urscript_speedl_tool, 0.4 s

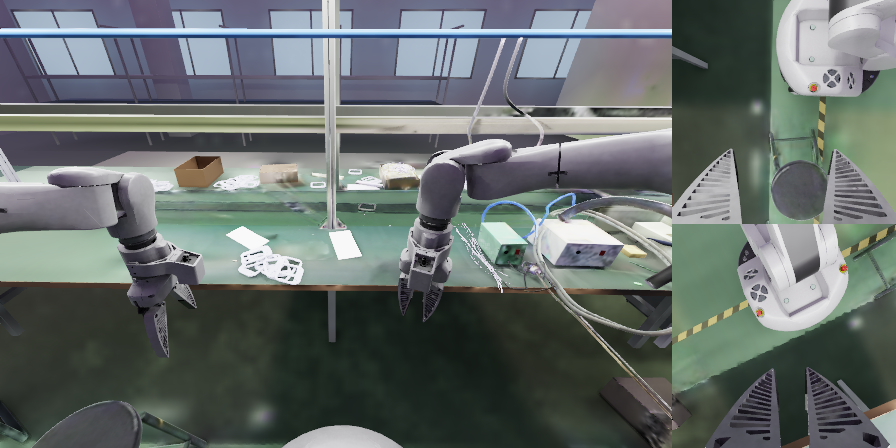R 186 498 444, 0 100 0, -91 0 41, 37. L -361 521 416, 0 100 0, 1 0 -100, 119. Base. Camera 627, 0 51 86, 100 0 0

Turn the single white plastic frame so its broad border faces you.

speedl(in_tool([0.000, 0.000, 0.000, 0.00, 0.00, 0.00]), a=5) # right
rq_move(174) # right
speedl(in_tool([0.000, 0.000, 0.000, 0.00, 0.00, 0.00]), a=5) # left
rq_move(2) # left
set_base([0.046, -0.019, 0.000])
